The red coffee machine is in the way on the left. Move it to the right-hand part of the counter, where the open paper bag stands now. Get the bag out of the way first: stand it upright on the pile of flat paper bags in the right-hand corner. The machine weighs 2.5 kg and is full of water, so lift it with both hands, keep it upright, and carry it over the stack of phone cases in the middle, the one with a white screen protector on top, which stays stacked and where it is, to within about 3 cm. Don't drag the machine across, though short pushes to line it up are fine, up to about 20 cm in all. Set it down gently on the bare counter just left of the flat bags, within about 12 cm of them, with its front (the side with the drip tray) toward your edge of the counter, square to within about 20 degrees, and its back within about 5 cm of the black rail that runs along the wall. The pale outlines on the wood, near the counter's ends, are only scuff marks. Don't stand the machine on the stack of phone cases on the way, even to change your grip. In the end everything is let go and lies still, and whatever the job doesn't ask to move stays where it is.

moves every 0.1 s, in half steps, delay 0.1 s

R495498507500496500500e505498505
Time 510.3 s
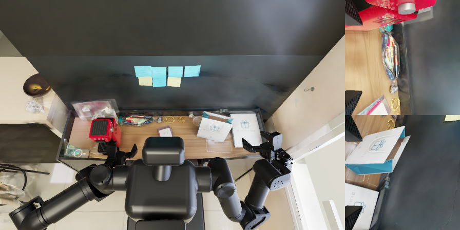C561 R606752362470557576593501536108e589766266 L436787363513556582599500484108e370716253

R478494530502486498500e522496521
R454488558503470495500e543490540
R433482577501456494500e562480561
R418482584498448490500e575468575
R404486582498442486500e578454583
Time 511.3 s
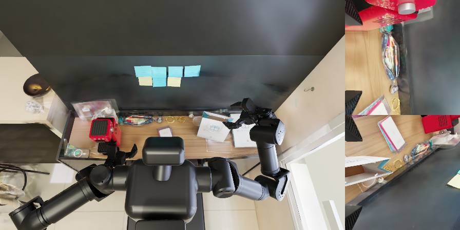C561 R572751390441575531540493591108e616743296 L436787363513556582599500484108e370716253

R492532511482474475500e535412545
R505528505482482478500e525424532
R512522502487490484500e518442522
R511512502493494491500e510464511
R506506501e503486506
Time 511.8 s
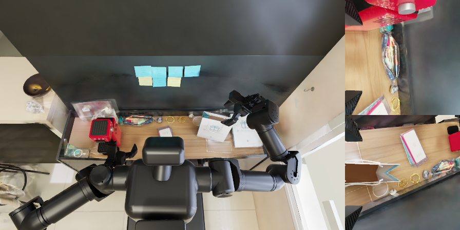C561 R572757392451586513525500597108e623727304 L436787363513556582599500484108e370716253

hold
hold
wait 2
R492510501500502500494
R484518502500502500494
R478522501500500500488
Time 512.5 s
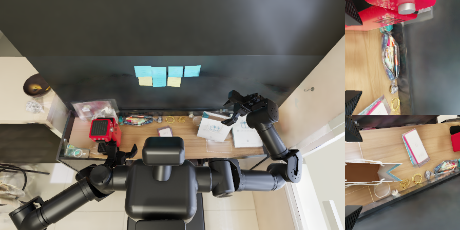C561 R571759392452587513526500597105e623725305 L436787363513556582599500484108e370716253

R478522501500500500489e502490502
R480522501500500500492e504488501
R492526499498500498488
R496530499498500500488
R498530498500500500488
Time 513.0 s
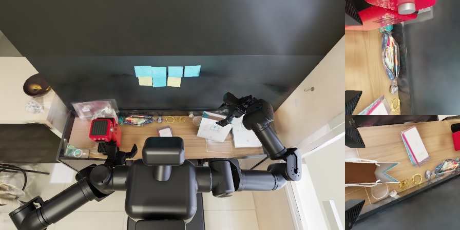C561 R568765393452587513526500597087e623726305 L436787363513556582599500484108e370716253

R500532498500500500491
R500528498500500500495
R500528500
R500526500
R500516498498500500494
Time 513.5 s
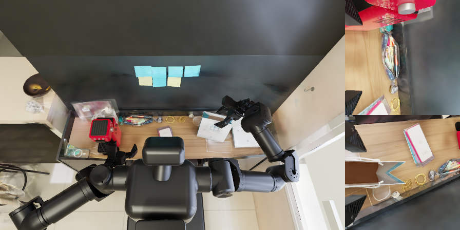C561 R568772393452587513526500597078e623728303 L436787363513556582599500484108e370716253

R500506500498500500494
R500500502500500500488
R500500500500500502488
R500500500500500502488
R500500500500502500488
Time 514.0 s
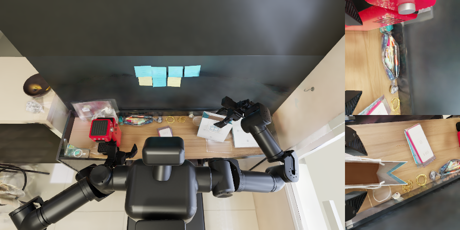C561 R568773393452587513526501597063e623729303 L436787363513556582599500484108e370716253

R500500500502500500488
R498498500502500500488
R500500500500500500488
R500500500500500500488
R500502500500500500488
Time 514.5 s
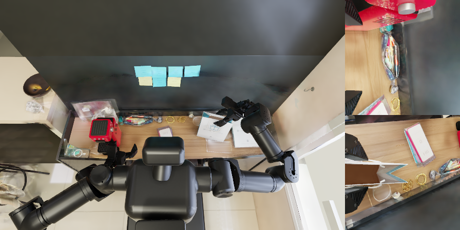C561 R568772393452587513526500597046e623729303 L436787363513556582599500484108e370716253

R500502498500500500488
R500502498500500500488
R498502498498500500488
R498502500498500500488
R500502500500500500489
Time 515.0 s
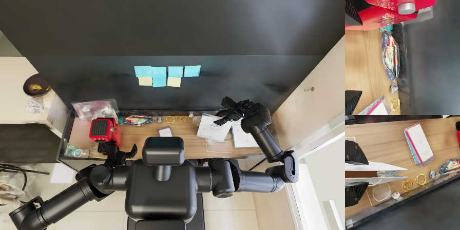C561 R568772393452587513526500597030e623729303 L436787363513556582599500484108e370716253

R500502500500500500492
R500502500500500500495
hold
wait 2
R504486499
R508470499
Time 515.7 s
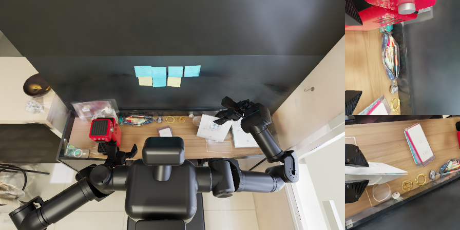C561 R568772392452587512526501597025e623729303 L436787363513556582599500484108e370716253

R524448500
R536434500
R547436501
R551440500
R531464501
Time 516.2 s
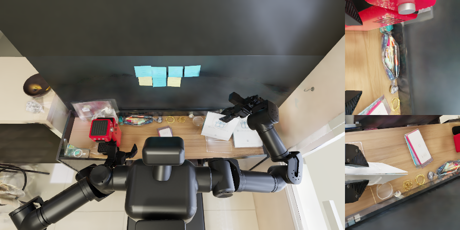C561 R577759391451587512526501597025e624725302 L436787363513556582599500484108e370716253

R511484504e505484495
R502494502e504486497
R504494501
R500496502
R500494502
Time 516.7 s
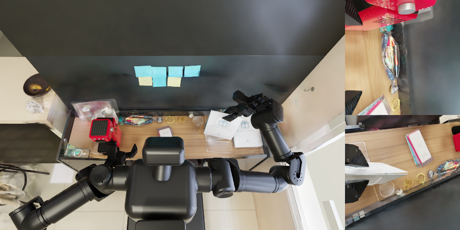C561 R578758391452587513526501597025e624723301 L436787363513556582599500484108e370716253

R500496502
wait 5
R511498508502502500500e500502500
R546492525504510501500e498506500
R590490543507518503500e496514501
R625494549509522503500e494520501
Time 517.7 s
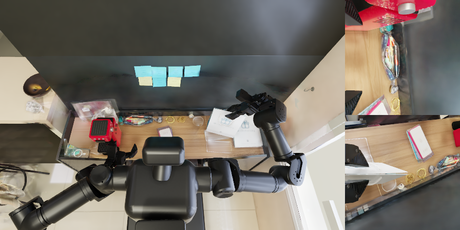C561 R587756396452586518532497595025e624725302 L436787363513556582599500484108e370716253

R646502542508526501500e492524501
R650514525504526501500e492524503
R635524507501524504500e492522503
R607528497498520502500e494518503
R564520494498512502500e496512503
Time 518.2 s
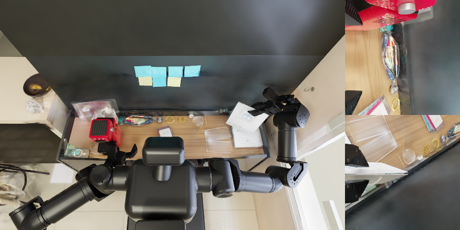C561 R622760402457585531550494586025e623729302 L436787363513556582599500484108e370716253

R524508496e498506502
R504502499
hold
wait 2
R500514498
R502526498
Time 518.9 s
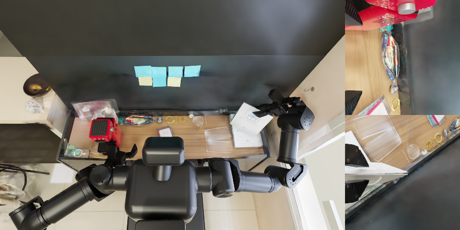C561 R625761401457585531552495585025e622730302 L436787363513556582599500484108e370716253

R502532498e506490485
R502524498e510480484
R503518493
R501516496
R500510498500500500540
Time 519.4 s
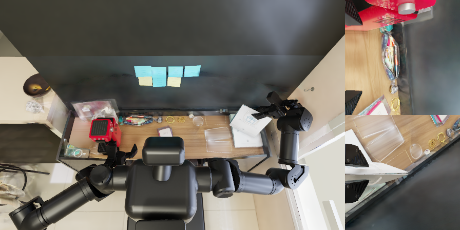C561 R625767401457585531552495585025e623729300 L436787363513556582599500484108e370716253

R500504500500500500540e503488495
R500504500500500500540e506486497
R504502497498500498536
R502502498498500500524
R500502500500500500514
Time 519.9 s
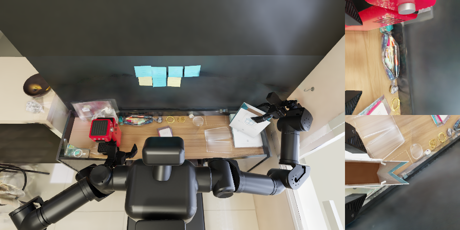C561 R625767401457585531552495585084e623728299 L436787363513556582599500484108e370716253

hold
hold
hold
hold
R498480500500500500511
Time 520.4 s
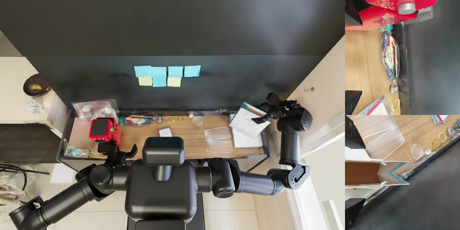C561 R625768401457585531552495585089e624727299 L436787363513556582599500484108e370716253

R498460500500500500511
R492440501500500500517
R486430502500500500512
R474426502502500500507e510458500
R464430502e510458498
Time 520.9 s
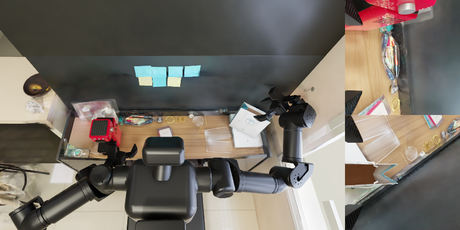C561 R622753401456584531552495585108e625723300 L436787363513556582599500484108e370716253

R477464498
R494492499
hold
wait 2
R498502498500498500500 L494500489502502502500
R493502497504496499500 L489500480505504505500
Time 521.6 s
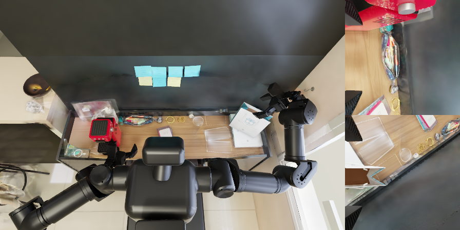C561 R619748401457585531552495585108e626719299 L436786363514555582598500483108e371714252

R491502497506494499500 L481506473503502506500
R489502498506494499500 L485506470503504506500
R492500499504494497500e502496489 L483506470503504506500e508462489
R492500499504494497500e502492489 L483506470503504506500e505464495
R491500497506494497500 L483506470503504506500
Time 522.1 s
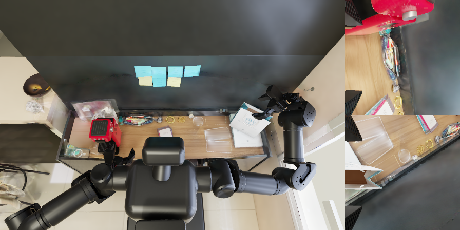C561 R617749401456584533547491588108e625721298 L433786356515551585597506479108e374707247

R493500497 L486506478
R494500499504496499500 L487506480503502504500
R492500499506494499500 L486500478507506507500
R490502500506494499500 L480504473505504507500
R490500500506494499500e502496486 L480504473505504507500
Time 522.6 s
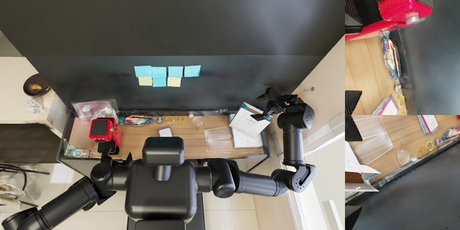C561 R614749400455583534543487589108e625722296 L429785351516547587596512475108e377701244

R490500500508494499500e502494486 L481504473505506507500e506478499
R491502495506494497500 L481504471505506507500e504480499
R491502495504494497500 L482504475505504507500
R489500498506492497500 L480502477505504507500
R488500498508492499500 L480500479507506507500
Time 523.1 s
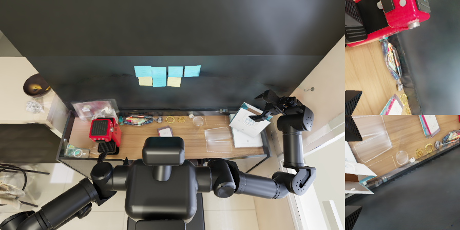C561 R612750400454581536538481591108e625723293 L425785345518543589594519471108e379697243

R488502498510492498500 L476500477507508509500
R488502498510492498500 L476500477508508511500
R488500498508492499500e500498486 L476500477508506511500
R492500499506496499500e502490489 L483500484505504505500
R489502498506494497500 L482498489505506507500
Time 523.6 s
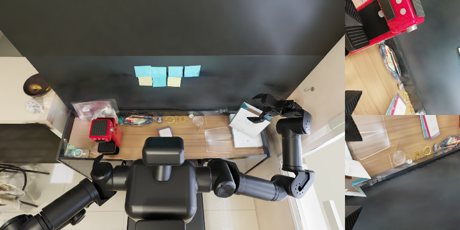C561 R609750399453579539532475591108e624726290 L421784340521538590590528467108e381695241

R485502496508490497500 L478494487510508511500
R483502497510490498500 L471494484512508512500
R483502497510490498500 L472494486512508512500
R489504498506494499500 L481498493506504509500
R488502498508492497500 L479496495507506509500
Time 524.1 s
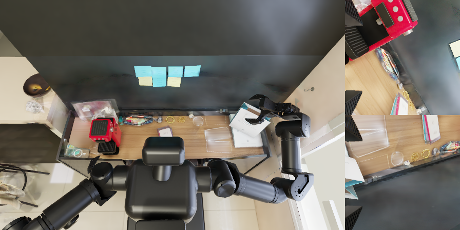C561 R605750398451577541525468591108e624727288 L416782337524532592585539464108e382696239

R481502497510488496500 L477490494512510512500
R479504497512488498500 L469492495514510514500
R486504498510492498500 L475492498512508510500
R483504497510490498500e500498488 L476492502510508513500
R479502497512488498500e500498490 L474488504514512514500
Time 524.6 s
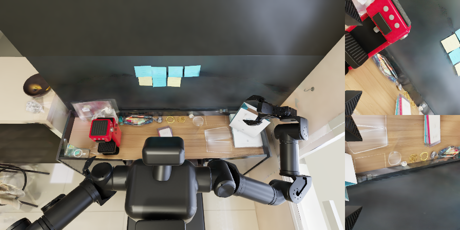C561 R601751398448574543515458590108e623730286 L411780336530525592577551461108e382698239

R481504493510488496500 L470486505516512514500
R485502496508492497500 L478492503510508511500
R483504497508490499500 L481490507510508511500
R479504497512488498500 L479486509514510512500
R479504497512488498500 L474486514516512514500
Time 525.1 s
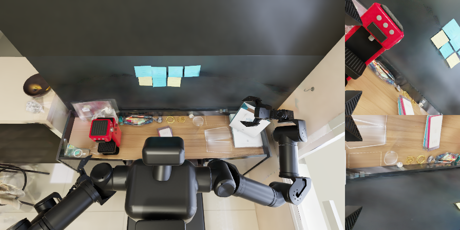C561 R596751397445571545506450587108e622731284 L405776337536518591567563461108e381702239

R485504496508492499500 L481492511510508511500
R486502498508492499500 L484490513510508511500
R481502497512488498500 L484488513514512512500
R479504495514486496500 L477486518516512514500
R488504498508492499500 L482490515510508511500
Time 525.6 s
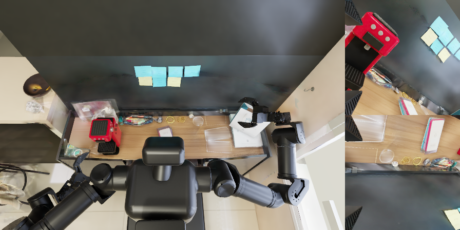C561 R591752396442568545496442581108e621733284 L401773340544511589556574463108e379707241

R486502498508492499500 L484488517510508511500
R481502497512488498500 L484488517514512514500
R479504495512488498500 L481486521517512516500
R488504498508492499500 L484488517512506510500
R486504498510490498500 L486488516511508508500
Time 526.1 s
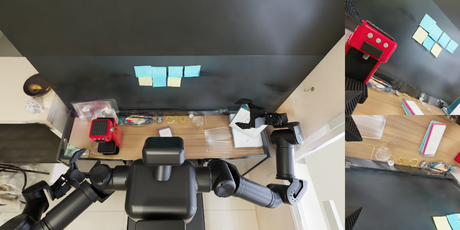C561 R587752395439565546489436576108e621735284 L397770344550507586545583467108e376712244

R479504497512488498500 L487488518514512512500
R477504496512488496500 L482486525517512516500
R488502498508492497500 L487490518512508510500
R486502498508490499500 L489488518512508510500
R479502497512488498500 L489490518514512512500
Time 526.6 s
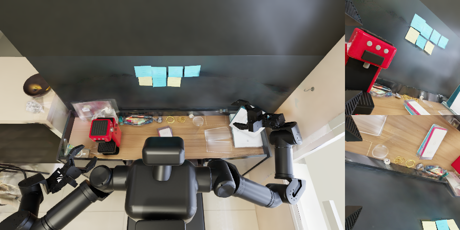C561 R583753394436562546480429568108e620736285 L395768347558504581533590472108e373718249

R479504497512488498500 L485486523516512514500
R488502498508492499500 L489490518509506509500
R488504498508492499500 L490490516509506509500e489502518
R481502497510490498500 L492492513512510510500
R481504497510490496500 L492490515514510512500
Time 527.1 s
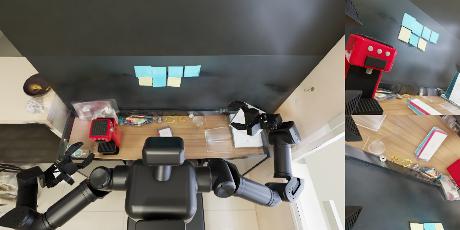C561 R578754393433559545473424559108e620737286 L393766351565501576522595480108e371721253

R484502499510490496500 L492490515512508510500
R492500499506494499500 L494492511507504505500e488492516
R492502499504496499500 L495494509507504505500e488488516
R489502498506494499500 L501500504507508509500
R487502496508492499500 L499496508509508509500
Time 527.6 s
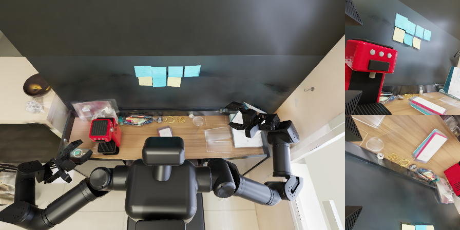C561 R575754392431557544469421552108e620737287 L392765353569500572514598486108e368722258

R489502498506494499500 L496494511507506507500
R490502500506494499500 L495494509507504505500e490488514
R492502499506494499500 L497496507507504505500e490484514
R494502499504496499500 L502500502503506506500
R496500499
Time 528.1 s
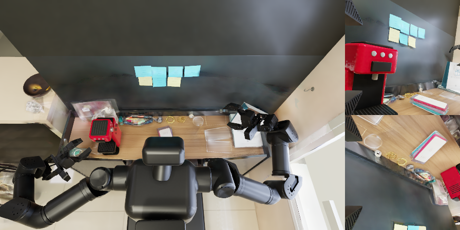C561 R573754392429555544466419547108e620738289 L391764355572500569508599492108e367721261

R494500499502496500500 L500498502503504504500
R492500499504496497500 L500500502505504503500
R494500501504496497500 L499496504505504503500
R494498499 L499498504505502503500e493484509
R496500499504496499500 L499498504505502503500e493482509
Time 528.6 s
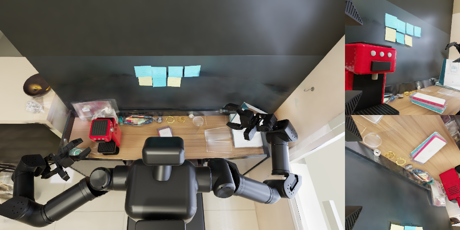C561 R572754392428555543464418545108e620738289 L390763356574499568506600496108e366721262

R494502499 L504504499501504504500
R494502499502498500500 L502500502503504504500
R494500499504496499500 L502498502505504503500
R494500499504496499500 L501498504505504503500
R496502501502496500500 L501498504505504503500
